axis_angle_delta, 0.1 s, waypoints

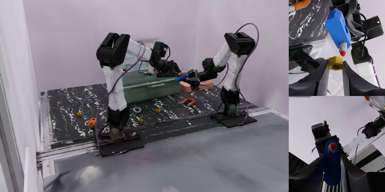R 240 -161 156, 27 94 -21, -72 5 -69, 26. L 192 -96 204, 40 -73 -55, 49 -33 80, 22. Camera -919 553 583, 86 -35 -37, -38 -93 0

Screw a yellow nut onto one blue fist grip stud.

right position: 0.1 0.0 -0.1; rotation: -0.17 0.50 0.85 0.9; gripper: 0.0
left position: 0.3 -0.8 1.0; rotation: -0.78 -0.62 -0.03 2.8; gripper: 0.1
